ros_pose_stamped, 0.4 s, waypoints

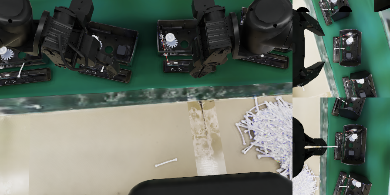R 397 -134 84, 0 -1 -100, 1 -100 1, 4. L 419 178 100, -1 0 -100, -29 -96 0, 108. Camera 149 43 778, 25 -2 -97, -8 -100 0
right_pose: {position: {x: 0.3968, y: -0.1335, z: 0.0839}, orientation: {x: 1.000, y: 0.005, z: 0.001, w: 0.005}}
right_gripper: {position: 0.0037}
left_pose: {position: {x: 0.4189, y: 0.1783, z: 0.0998}, orientation: {x: 0.989, y: -0.147, z: -0.002, w: 0.002}}
left_gripper: {position: 0.1078}

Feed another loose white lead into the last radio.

right_pose: {position: {x: 0.4084, y: -0.1218, z: 0.0559}, orientation: {x: 1.000, y: -0.019, z: 0.002, w: 0.002}}
right_gripper: {position: 0.0000}
